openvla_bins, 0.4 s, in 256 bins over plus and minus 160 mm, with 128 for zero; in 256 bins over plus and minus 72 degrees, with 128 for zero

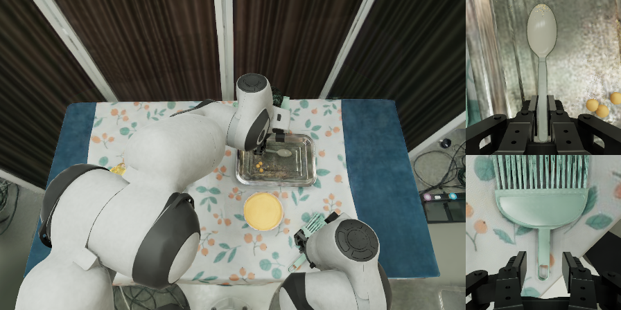R 203 267 782, 0 39 92, 66 69 -30, 34. L 98 -26 972, 16 43 89, -18 90 -41, 8. Camera 911, -1 -39 -92

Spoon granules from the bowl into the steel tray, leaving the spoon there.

128 128 128 128 128 128 101 128 128 128 128 128 128 0
